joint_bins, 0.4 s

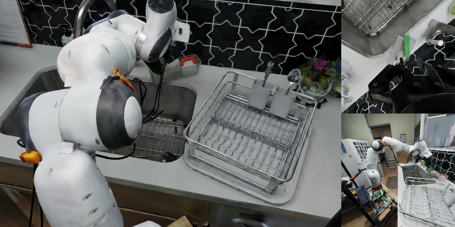R joints 1 19 -46 -103 31 144 24, 475 570 181, 26 43 -87, -15 90 41, 42. Camera 1 -210 848, 37 57 -73, 84 -55 0

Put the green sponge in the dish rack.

129 132 128 133 127 124 135 121
